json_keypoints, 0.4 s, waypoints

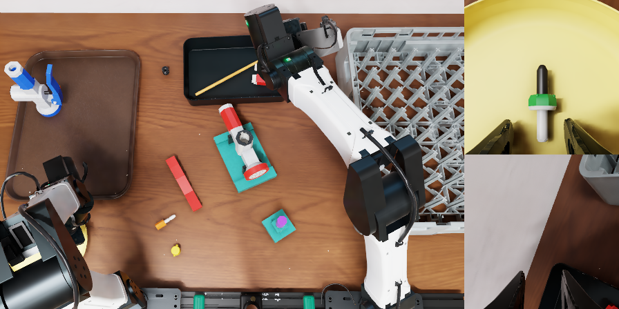R 551 -102 201, 76 -39 -52, -64 -35 -68, 24. L 136 449 18, -30 57 -76, 89 46 0, 34. Camera 29 38 898, 34 1 -94, 1 -100 0
{"right": {"points": [460.1, -54.9, 262.7, 565.5, -94.3, 215.6, 537.2, -109.6, 185.6]}, "left": {"points": [171.8, 379.9, 109.4, 160.3, 460.9, 17.5, 112.3, 436.2, 17.7]}}

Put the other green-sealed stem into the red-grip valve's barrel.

{"right": {"points": [460.2, -54.7, 263.0, 565.6, -94.2, 215.9, 537.1, -109.5, 185.8]}, "left": {"points": [171.5, 380.3, 109.4, 158.1, 460.1, 17.6, 115.1, 438.5, 17.7]}}
